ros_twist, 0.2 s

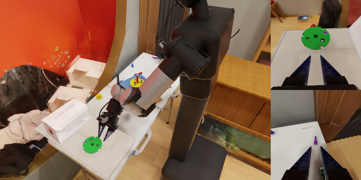R 396 -446 31, 79 -16 -59, -20 -98 0, 33. L 300 438 20, 1 79 -62, 100 -1 -1, 35. Camera -172 843 942, 38 -62 -68, -85 -53 0

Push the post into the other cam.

right_twist: {linear: {x: 0.000, y: 0.002, z: 0.000}, angular: {x: 0.01, y: 0.00, z: -0.01}}
right_gripper: {position: 0.034}
left_twist: {linear: {x: 0.001, y: 0.002, z: -0.001}, angular: {x: 0.01, y: 0.00, z: 0.01}}
left_gripper: {position: 0.036}
